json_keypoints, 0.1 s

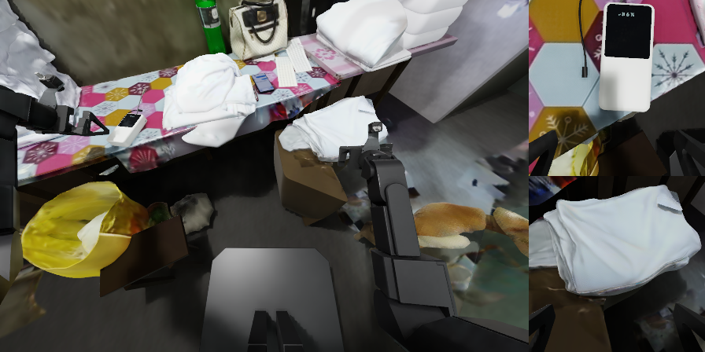R 568 -286 12, 84 -11 -53, -4 -99 14, 99. L 573 558 97, 44 -3 -90, -7 -100 0, 99. Base. Camera 220 25 440, 49 1 -87, 0 -100 -1
{"right": {"points": [466.7, -272.1, 75.8, 570.2, -226.9, 3.5, 564.9, -344.9, 20.8]}, "left": {"points": [520.0, 562.0, 204.7, 568.7, 498.3, 97.4, 577.1, 617.4, 96.9]}, "base": [0.0, 0.0, 0.000]}

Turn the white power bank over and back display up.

{"right": {"points": [466.6, -272.1, 75.6, 570.2, -226.8, 3.6, 564.9, -344.8, 20.7]}, "left": {"points": [520.0, 562.0, 204.6, 568.6, 498.3, 97.2, 577.0, 617.4, 96.7]}, "base": [7.5, 2.3, -0.019]}
